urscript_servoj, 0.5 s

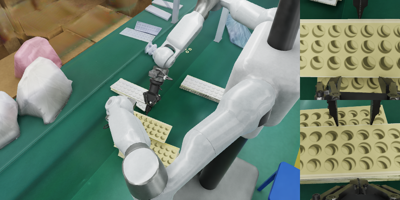R joints 29 67 -92 94 70 -21 -19, 402 130 125, -4 57 -82, 100 8 0, 0. L joints -19 -21 73 -104 -25 29 51, 390 243 130, 3 -33 -94, -99 -10 0, 63. Camera 32 686 1031, 34 -55 -76, -85 -53 0
servoj([0.5038, 1.1672, -1.6051, 1.6474, 1.2148, -0.3710, -0.3355]) # right
rq_move(255) # right
servoj([-0.3296, -0.3659, 1.2768, -1.8231, -0.4338, 0.5102, 0.8874]) # left
rq_move(76) # left

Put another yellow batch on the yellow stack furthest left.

servoj([0.4363, 1.2603, -1.5560, 1.6984, 1.2414, -0.3647, -0.2269]) # right
servoj([-0.3200, -0.1455, 1.3074, -1.9545, -0.3796, 0.4475, 0.8897]) # left
rq_move(77) # left
